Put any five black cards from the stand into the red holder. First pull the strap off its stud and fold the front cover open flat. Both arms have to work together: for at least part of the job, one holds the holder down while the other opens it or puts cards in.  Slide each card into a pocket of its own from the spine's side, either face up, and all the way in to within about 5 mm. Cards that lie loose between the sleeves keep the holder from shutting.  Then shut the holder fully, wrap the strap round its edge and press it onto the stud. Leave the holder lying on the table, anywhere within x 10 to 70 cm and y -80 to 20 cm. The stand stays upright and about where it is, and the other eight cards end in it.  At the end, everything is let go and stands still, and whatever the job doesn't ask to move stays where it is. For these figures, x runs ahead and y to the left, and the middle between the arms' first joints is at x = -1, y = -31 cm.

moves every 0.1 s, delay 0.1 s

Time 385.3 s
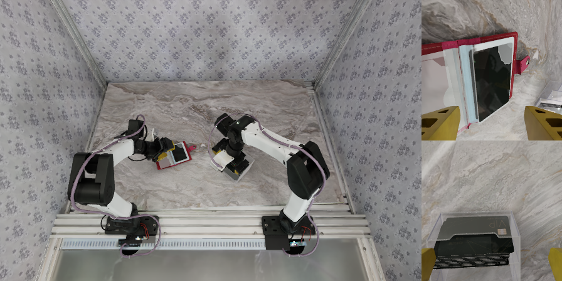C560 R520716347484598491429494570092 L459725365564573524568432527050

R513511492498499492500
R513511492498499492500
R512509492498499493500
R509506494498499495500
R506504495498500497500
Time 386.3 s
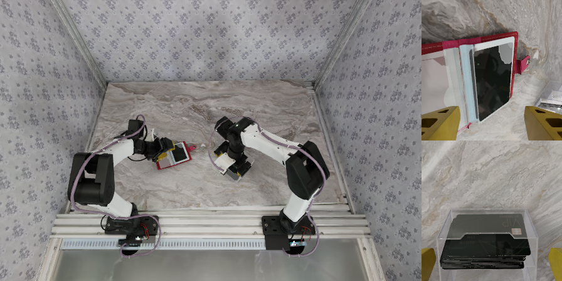C560 R523719345490599490428499570092 L459725365564573524568432527050

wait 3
R501501500 L504504502499500504500
R501501501500500499500 L507507502497499507500
R501501501 L508509504497499509500
R501502502 L507509505497499507500
R502503503 L504509509498498505500
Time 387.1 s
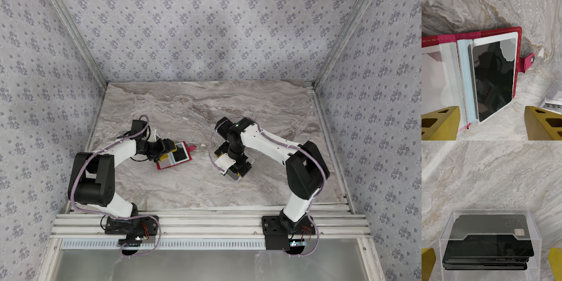C560 R523719344491599490428500569092 L461727364561576522572436527050

R502504503 L503508511499498504500
R502505504 L505509511500498503500
R502506505 L506507513501499503500
R501506506 L506506514502499502500
R501507507 L505506514
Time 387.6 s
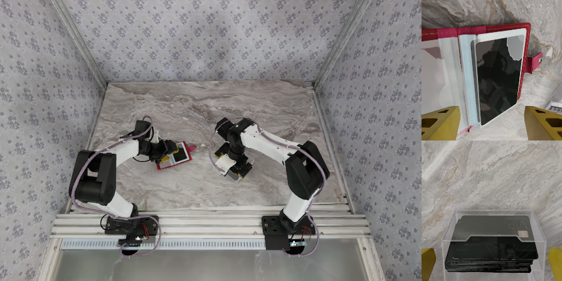C560 R524720343491599489427501569092 L462729363559578520573438529050

R500505508 L504503514502499502500
R499505508 L503502514503499502500
R499504508 L503502513503499502500
R499504508 L503502513503499501500
R499504508 L503502513
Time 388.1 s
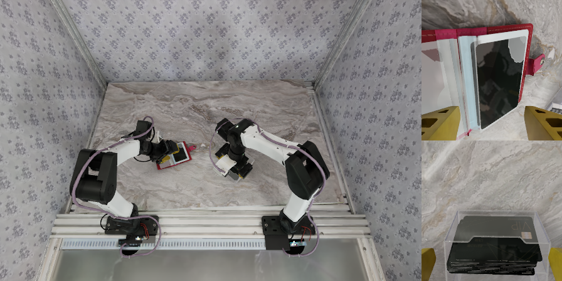C560 R524720343492599489427502569092 L462730364558579521573438530050

R498504508 L502501512
R498504505 L501500509
R499503503 L500500505
R499502502 L500500502
hold
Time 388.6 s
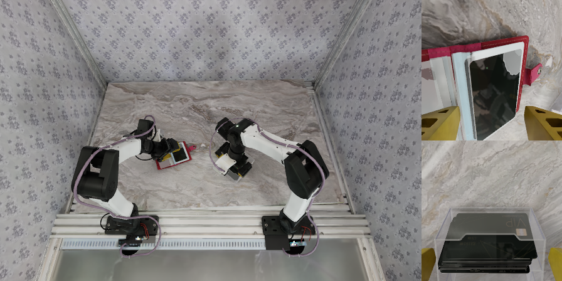C560 R524721345491599490428500569092 L463730367558578523573438529050

hold
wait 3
R501501501 L503499501
R502502501 L505500502
R502503501 L506500502
R502504500 L505500502
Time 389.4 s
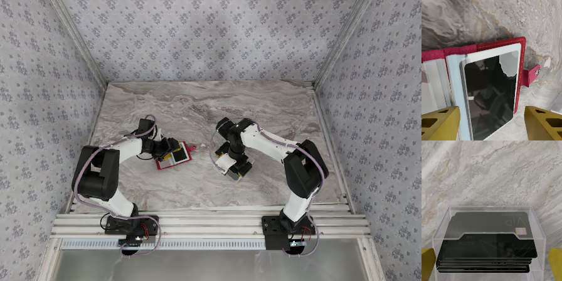C560 R524722346491599490428500569092 L464730367558578523573438528050

R501504500 L504500502
R501505500 L503499503
R501504500 L503499503
R501504499 L504498503
R501504499 L504499503
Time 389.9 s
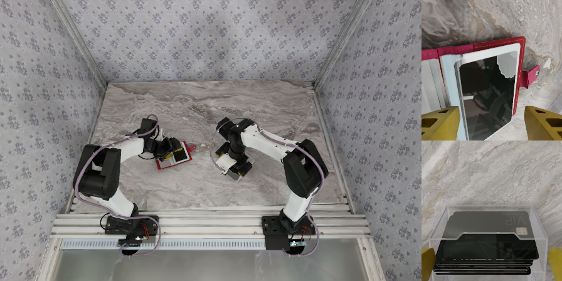C560 R524723346491599490428500569092 L465730367557579522573439529050

R501504499 L504498503
R501504499 L502498502
R501503499 L502498502
R501502499 L501498502
L501498502
